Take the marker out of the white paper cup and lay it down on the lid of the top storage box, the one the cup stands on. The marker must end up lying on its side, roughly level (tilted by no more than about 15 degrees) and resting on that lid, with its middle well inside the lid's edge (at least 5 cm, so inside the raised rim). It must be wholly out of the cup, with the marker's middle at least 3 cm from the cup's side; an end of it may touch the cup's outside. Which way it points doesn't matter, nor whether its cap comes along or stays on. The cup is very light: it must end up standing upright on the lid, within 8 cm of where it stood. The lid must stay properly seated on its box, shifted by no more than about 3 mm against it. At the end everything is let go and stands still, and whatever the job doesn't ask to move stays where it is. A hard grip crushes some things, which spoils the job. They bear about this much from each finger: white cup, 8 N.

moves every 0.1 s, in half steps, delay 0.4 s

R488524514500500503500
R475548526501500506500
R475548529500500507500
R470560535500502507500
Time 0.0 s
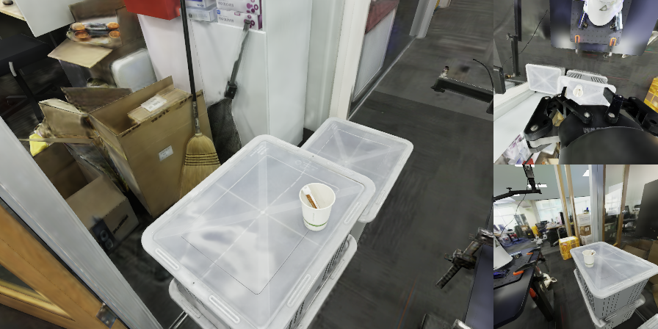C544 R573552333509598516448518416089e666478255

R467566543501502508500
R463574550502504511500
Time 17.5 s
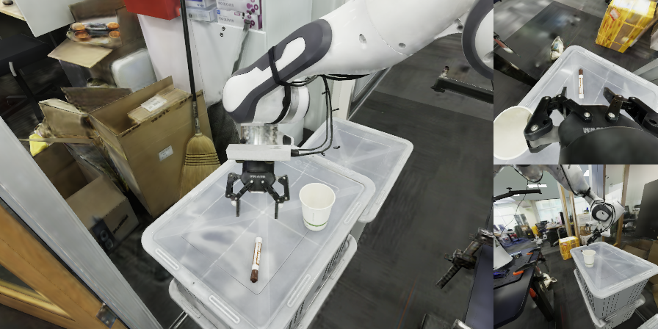C544 R496649358493578438401501512089e575528335

hold
hold
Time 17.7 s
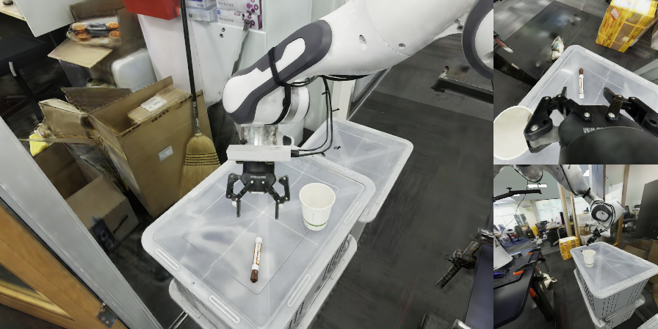C544 R496650358493578438401501512089e575528335

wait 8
R496500502
R496498502
hold
hold
hold
hold
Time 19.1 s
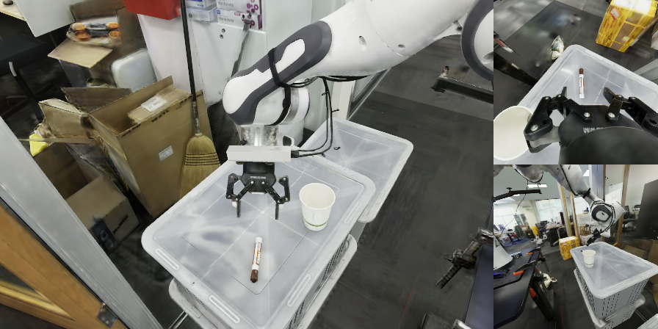C544 R496650359493578438401501512089e575528335

hold
hold
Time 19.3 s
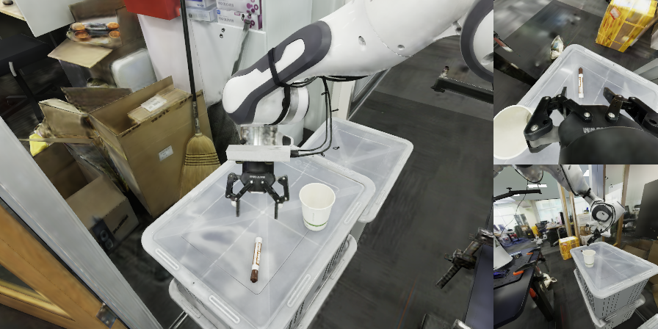C544 R496650359493578438401501512089e575528335

done
